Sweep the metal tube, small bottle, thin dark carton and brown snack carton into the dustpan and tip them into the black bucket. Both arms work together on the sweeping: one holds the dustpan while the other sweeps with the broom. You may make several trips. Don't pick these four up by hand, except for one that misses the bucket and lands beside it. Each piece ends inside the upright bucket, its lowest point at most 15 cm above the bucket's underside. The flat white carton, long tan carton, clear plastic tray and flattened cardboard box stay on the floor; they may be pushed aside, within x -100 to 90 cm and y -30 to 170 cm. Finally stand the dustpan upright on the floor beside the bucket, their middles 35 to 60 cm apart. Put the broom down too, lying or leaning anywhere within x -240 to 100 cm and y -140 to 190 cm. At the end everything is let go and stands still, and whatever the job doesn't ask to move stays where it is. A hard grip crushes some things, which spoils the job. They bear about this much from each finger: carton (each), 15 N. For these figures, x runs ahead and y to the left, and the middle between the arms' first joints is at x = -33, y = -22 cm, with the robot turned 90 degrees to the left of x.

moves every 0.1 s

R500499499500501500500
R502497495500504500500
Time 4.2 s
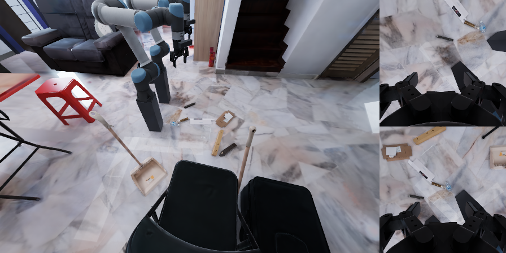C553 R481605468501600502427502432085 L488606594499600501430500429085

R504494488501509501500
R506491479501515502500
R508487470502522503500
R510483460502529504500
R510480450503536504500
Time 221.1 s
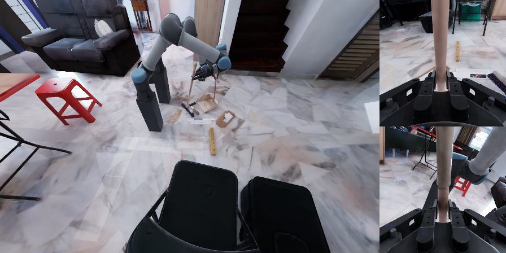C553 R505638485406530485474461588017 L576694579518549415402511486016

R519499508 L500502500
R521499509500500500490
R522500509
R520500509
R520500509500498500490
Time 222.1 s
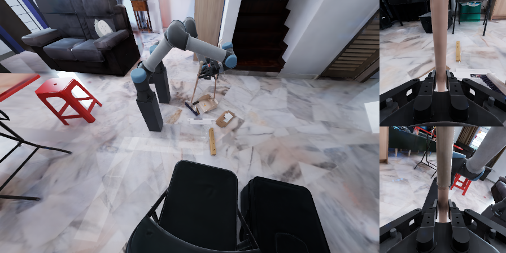C553 R517637491406530483472461588017 L576694579518549415402511486016

R516500509500497500490
R514500508
R513500507
R511500506
R510500505500499499490
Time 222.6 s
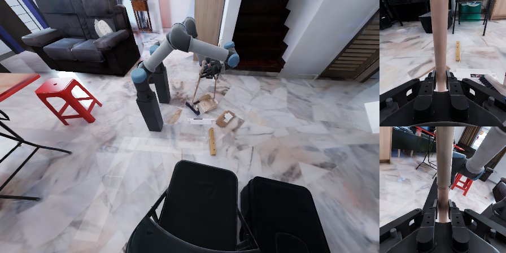C553 R521637493407530481470461587017 L576694579518549415402511486016

R509500505
R508500505500499500490
R507499505
R507499505
R506499504500499500490
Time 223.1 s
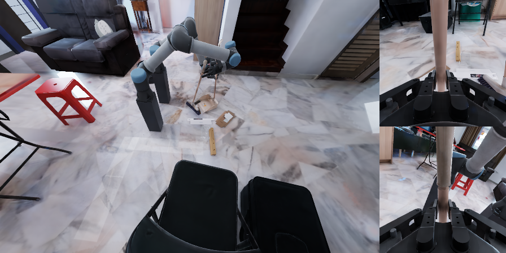C553 R524637495407530480469462587017 L576694579518549415402511486016

R506500504
R505500503
R504500503
R504500503
R504500503
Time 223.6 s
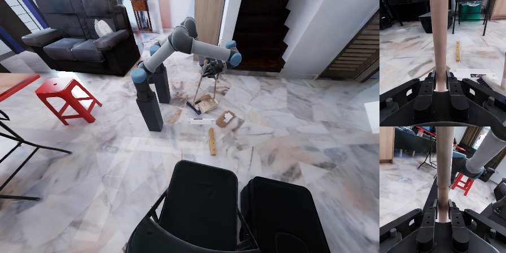C553 R525637496407530479468462587017 L576694579518549415402512486016

R504500502
R504500502
R503500502500499500490
R503500503
R503500503
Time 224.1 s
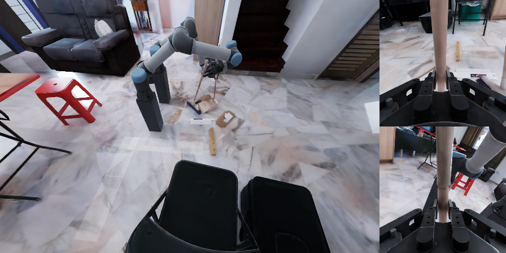C553 R526637496407530479468462586017 L576694579518549415402512486016

R503500502
R503500502
R503500502
R502500502
R502500501
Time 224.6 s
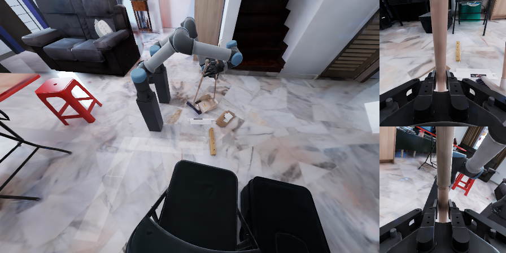C553 R527637497407530478467462586017 L576694579518549415402512486016

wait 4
L499500500
L499499500
R500500501 L499497498
R501499501 L500495497
R502499501 L501495493
R503499502500501499490 L502494490
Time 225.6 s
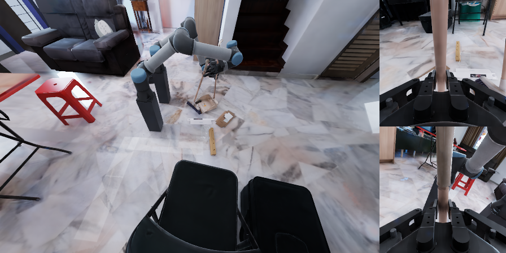C553 R528637497407530479467462586017 L576694578518549415402511486016

R505499502 L503495487
R506500502 L505495486
R507500502500502500490 L505497488
R508500502 L506500491
R509500503500503500490 L505501494
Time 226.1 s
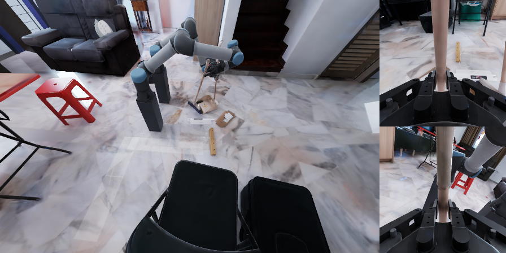C553 R529637498407531480468462587017 L577694575517549415402511486016

R509500503500504500490 L504501496
R510500502500504500490 L503501498
R509500502500504500490 L502500499
R508500501500505500490 L502500499
R508500501500505500490
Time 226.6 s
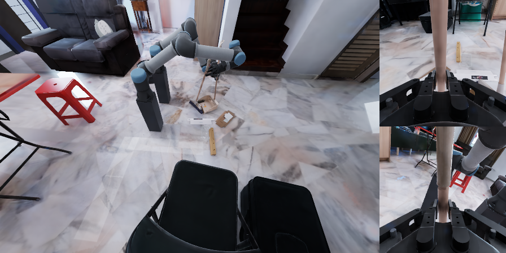C553 R532637499406531483472462588017 L577695575518549415402511486016

R507500501500506500490
R507499501500506500490
R506499500500505500490
R506499500500505500490
R505499500500505500490
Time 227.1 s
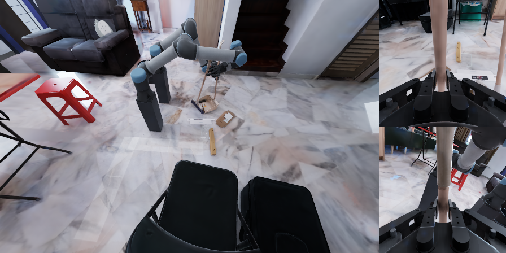C553 R534637500406531488476461589017 L577695574518549415402511486016

R504498500500505500490
R503498500500506499490
R503498500500506499490
R503498500500506500490
R502497500500507500490
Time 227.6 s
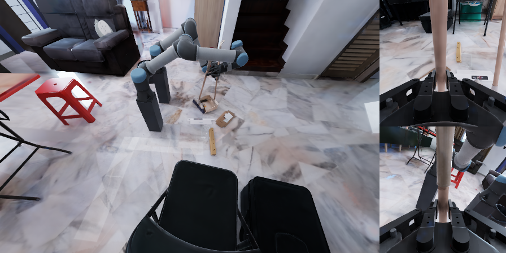C553 R535636501405531493481461590017 L578695574518549415402511486016

R502497501500507500490
R501497501500508500490
R501497501500507500490
R500497501500507500490
R500497501500507500490
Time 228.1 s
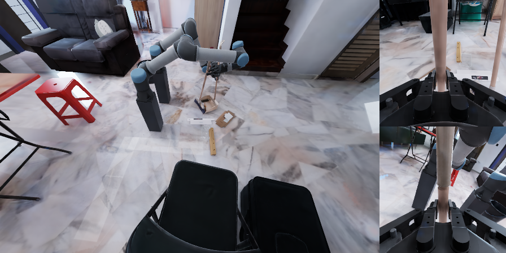C553 R535636502405531500488461591017 L578695574518549415402511486016

R499497500500506500490
R499497499500505499490
R499497499500503499490
R500497498
R500497498
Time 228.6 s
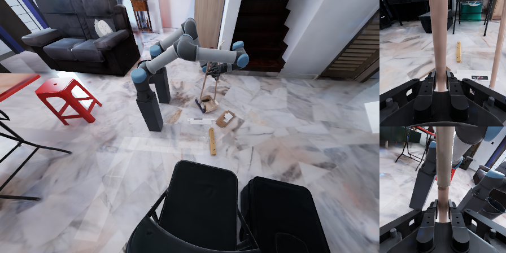C553 R535636502405531504491461592017 L578695574518549415402511486016

R500497498
R500497498
R500498498
hold
hold
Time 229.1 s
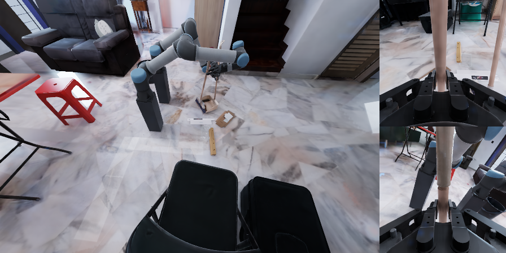C553 R535635502405532505492461592017 L578695574518549415402511486016

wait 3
R497495500 L501497501
R494490498 L503494501500500502490
R492486498 L504492502
R490482496 L505490503500500504490
R489480496 L506488503499500504490
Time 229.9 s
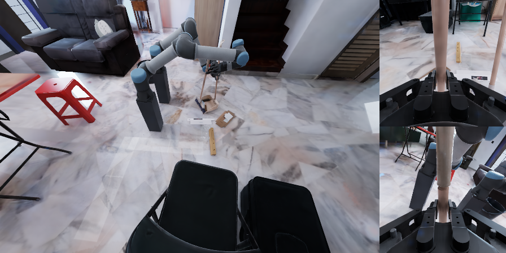C553 R533632501405532505492462592017 L578694574517549415401510486016

R488479495 L507487503499500505490
R488479495 L507487504499500505490
R487478495 L507487504499500505490
R487478495 L507487504499500505490
R487478495 L508487504499500505490
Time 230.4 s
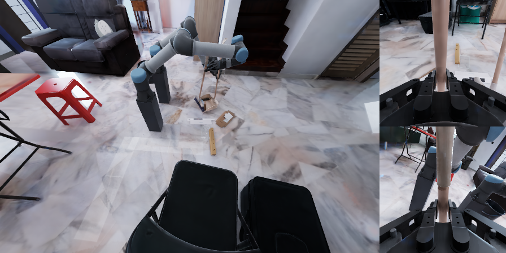C553 R530626500405532505491462592017 L580691575514549414401505486016

R490483496 L506489503499500504490
R489483496 L506489503499500504490
R489483496500501501490 L506489503499500504490
R487481496 L507489503499500505490
R487480495 L507488504499500505490
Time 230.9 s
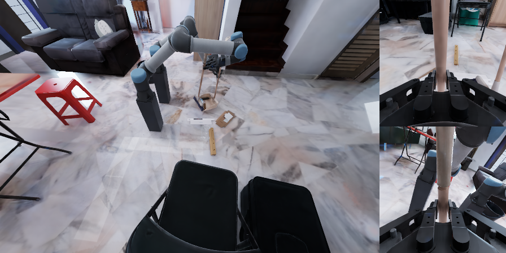C553 R527621498405532505492462592017 L582688576512549414401501487016

R486480495 L508488504499500505490
R486479495500501500490 L508488504499500505490
R486479495 L508488504499500505490
R486479495 L508488504499499506490
R485480495500502500490 L508487504500499506490
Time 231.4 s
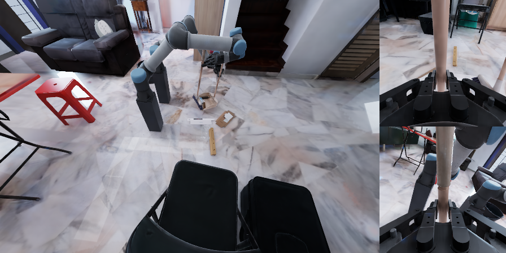C553 R523615497405532506493462592017 L584685577510549413401497487016

R484480495 L508487504500500506490
R484480495 L508486504500500506490
R484481495 L509487504500500506490
R484481495500502501490 L509487505500500506490
R483481495 L509487505500500506490
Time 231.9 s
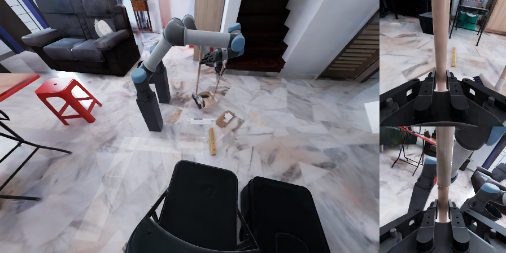C553 R518609495405532507494462592017 L587682578507549413401491487016

R483481495 L509486505500500506490
R484481495500502500490 L508487504500500506490
R470472490500504500490 L516477508500500512490
R455462485500505500490 L524467512500501517490
R445457482500507500490 L531459515500502521490
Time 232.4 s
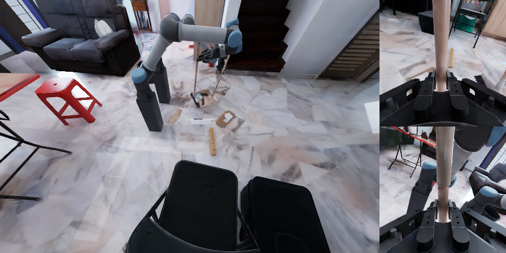C553 R511602492406532510497462592017 L591678580502550413402482487016

R440454481500507500490 L534454516500502523490
R449463484500506500490 L528461514499502520490
R459471487500505500490 L521470511499501517490
R473482492500503500490 L512482508499501512490
R484489495 L506490505500500508490
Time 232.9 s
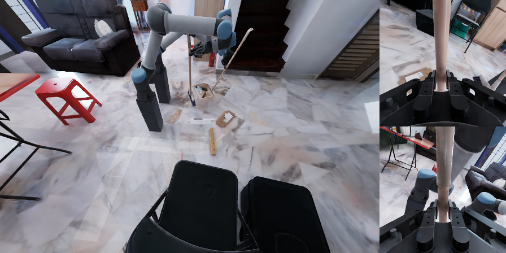C553 R497591488407532516502462592017 L599666584492549413407465489016

R492494498 L502496503500500505490
R496497499
R498498500 L499502501
L499503501
L499503501
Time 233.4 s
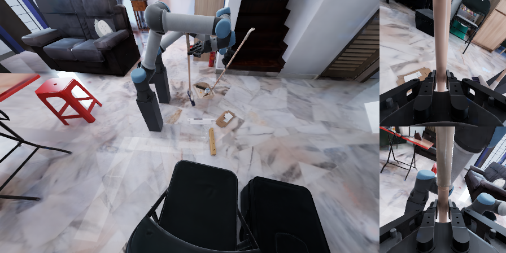C553 R495590487407532516503462592017 L600665584490548413408463489016

L499503501
L499502500
hold
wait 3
L499498505
L497493518500497499490
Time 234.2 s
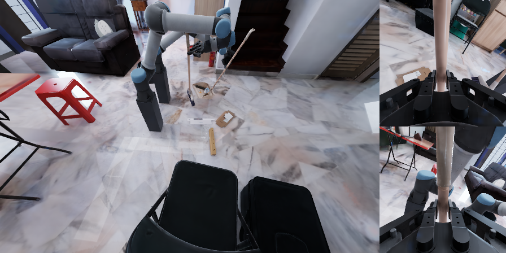C553 R495590487407532516503462592017 L600666585490548413408461489016

L493485539501493498490
L486474565502488497490
L478462591503482495490
L465452615504477494490
L469459595503481495490
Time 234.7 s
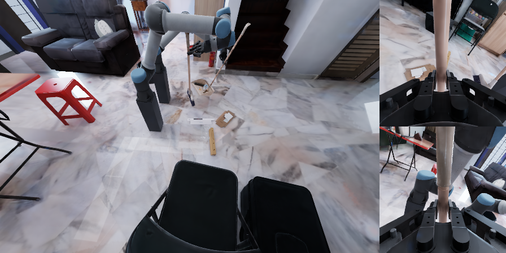C553 R495590487407532516503462592017 L595659605503550414410464476016

L456453608504478495490
L440448619504474494490
L448457597503479495490
L429451610504474494490
L444463581503481495490
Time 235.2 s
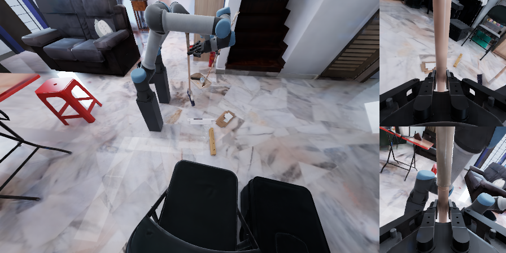C553 R495590487407532516503462592017 L579647637525552419417468454016

L423457594504475495490
L399452602505470494490
L414460583505475495490
L391457587506470494490
L417468561504478496490
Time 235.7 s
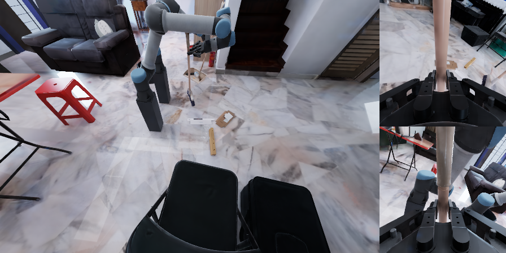C553 R495590487407532516503462592017 L553636664548554431431474432016

L394465564505473495490
L373465562506468494490
L394471548505473495490
L377471543506469495490
L367474532506467494490
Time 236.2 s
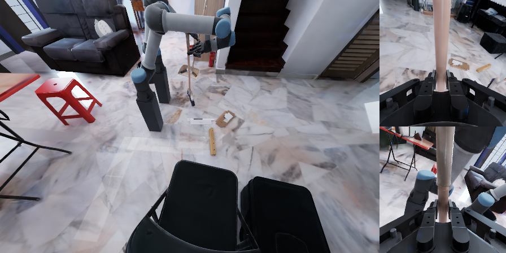C553 R495590487407532516503462592017 L520627680568555451453480414016

L393479522505474495490
L384482514506471495490
L382485504506470495490
L378488495506469495490
L380491486506468495490
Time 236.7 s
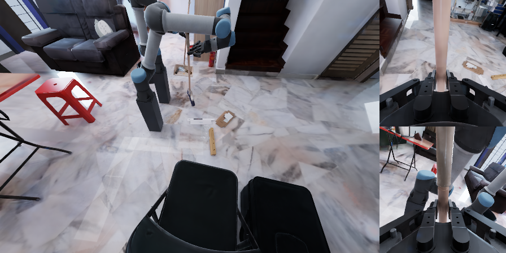C553 R495590487407532516503462592017 L484623684582553477481486403016

L391495480506470495490
L408498477506474495490
L427499477505479496490
L448500482504485497490
L468499487503490498490
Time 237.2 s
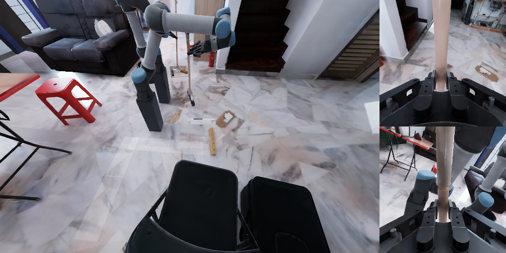C553 R495590487407532516503462592017 L458623678586550501506490401016

L482498492502494499490
L491498496502497499490
L496497498
L498497499
L499497500
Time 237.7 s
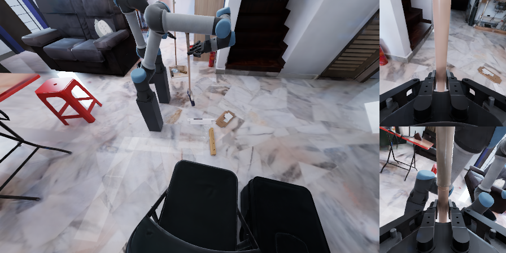C553 R495590487407532516503462592017 L454623677587550504510491401016

L499498500
hold
hold
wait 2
L499499504500499500490
L492497515500496500490
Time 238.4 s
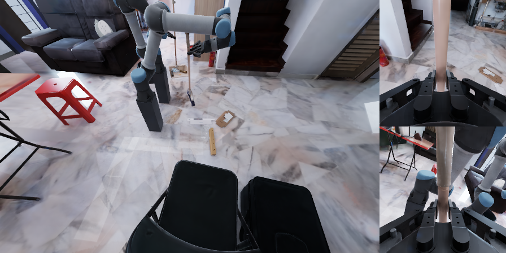C553 R495590487407532516503462592017 L454622677587549505510492401016

L481494533500490501490
L466491554501483501490
L447488576501476502490
L424485594501470502490
L435488578501475501490
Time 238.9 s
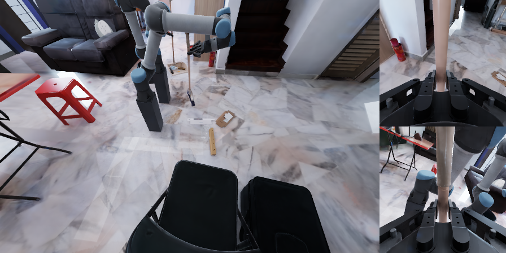C553 R495590487407532516503462592017 L442619693584550521528494404016

L414487586501470501490
L390486591501466501490
L407489573501472501490
L378488578501466502490
L406492556501475501490
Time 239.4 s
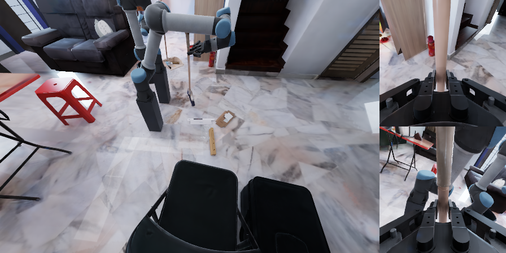C553 R495590487407532516503462592017 L414615717573550547556496417016

L374491559501468502490
L401494543501476501490
L365493544501469501490
L394495531501476501490
L357494528501469501490
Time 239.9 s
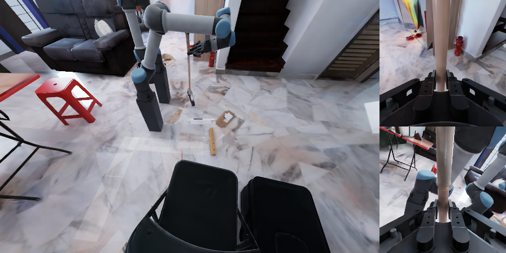C553 R495590487407532516503462592017 L380613731556550566577497437016

L388496519500476501490
L352495512501469501490
L385497507500476501490
L352497496501470501490
L386498494501477501490
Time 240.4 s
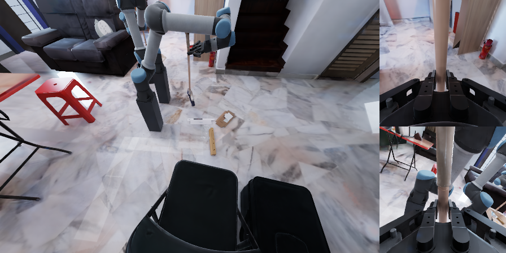C553 R495590487407532516503462592017 L341611734535550579592499461016

L358499481501472501490
L391500482501478501490
L368500469501474501490
L399501474501480500490
L381501461501476501490
